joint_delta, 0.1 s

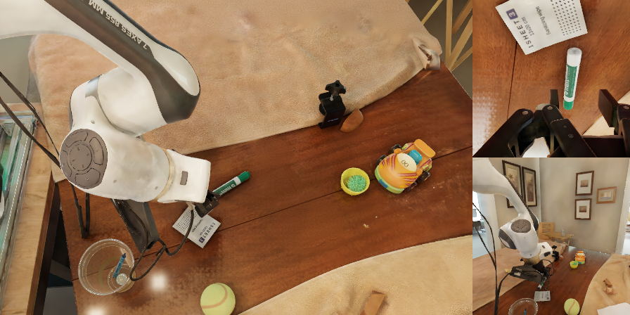R joints 17 13 -16 -143 88 163 -111, 497 -9 74, 38 24 -89, -50 87 2, 46. Camera 534 -313 785, 3 46 -89, 100 -6 0

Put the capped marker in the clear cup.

R511525507516504526509499
